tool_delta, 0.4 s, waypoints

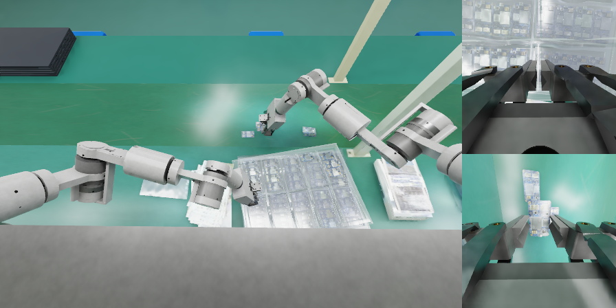R 144 829 560, -14 95 28, 2 -28 96, 33. L 83 808 233, 34 94 6, 18 0 -98, 6. Base. Camera 898, -1 89 46, 100 1 0

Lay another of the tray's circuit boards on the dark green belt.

R492486537501499500512 L502504500500500500494 B500500500
